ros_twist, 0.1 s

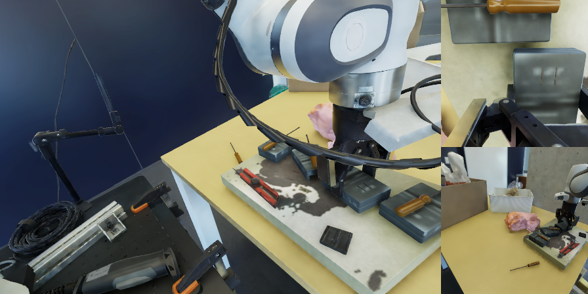R 617 -208 66, -1 -1 -100, -96 27 0, 66. Camera 294 -361 377, 39 78 -49, 81 -55 -22

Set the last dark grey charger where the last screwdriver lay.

twist: {linear: {x: 0.000, y: 0.000, z: 0.000}, angular: {x: 0.00, y: 0.00, z: 0.00}}
gripper: {position: 0.026}
